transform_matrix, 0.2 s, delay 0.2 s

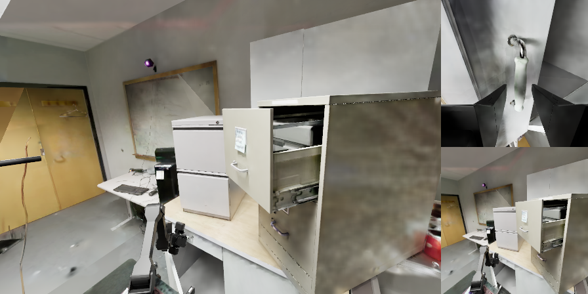R 428 245 -77, 85 20 -48, -49 1 -87, 35. Camera -264 -572 759, 81 55 -23, 55 -83 -5
matrix: 0.170 -0.494 0.853 0.428 -0.980 0.009 0.200 0.245 -0.106 -0.869 -0.483 -0.077; gripper: 0.035

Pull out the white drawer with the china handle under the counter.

matrix: 0.159 -0.499 0.852 0.440 -0.982 0.010 0.189 0.248 -0.103 -0.867 -0.488 -0.085; gripper: 0.013
